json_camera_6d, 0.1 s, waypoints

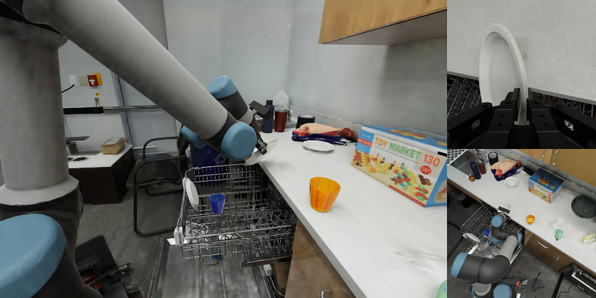R 140 2 663, 52 57 64, 39 50 -77, 8. Camera 1234, -1 -93 -36
{"arm": {"position": [0.140, 0.002, 0.663], "rotation": [0.757, -0.652, -0.039, 0.393, 0.503, -0.770], "gripper": 0.008}}

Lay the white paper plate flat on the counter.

{"arm": {"position": [0.164, -0.002, 0.653], "rotation": [0.821, -0.414, -0.394, 0.057, 0.745, -0.664], "gripper": 0.000}}
